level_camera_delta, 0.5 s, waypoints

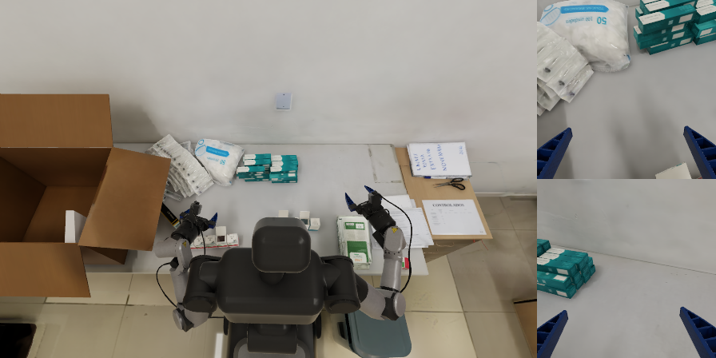R 412 1185 578, -35 26 90, 93 0 36, 102. L -313 1198 482, 24 58 78, 96 0 -30, 102. Camera 1429, -1 88 48, 100 1 0

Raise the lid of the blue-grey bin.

R517500478498509509500
